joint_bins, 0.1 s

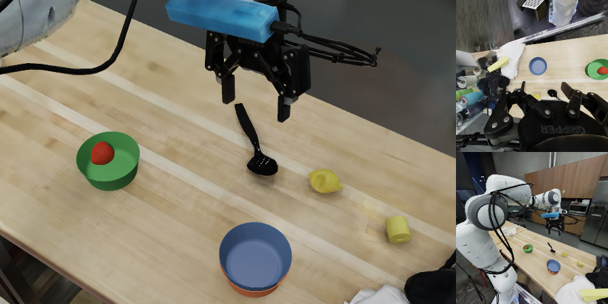R joints -11 -11 -6 -111 -15 86 -1, 394 -199 323, -33 -15 -93, 23 94 -23, 88. Camera -100 -360 897, 57 23 -79, 38 -93 0

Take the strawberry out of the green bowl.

132 122 131 115 131 138 120 252
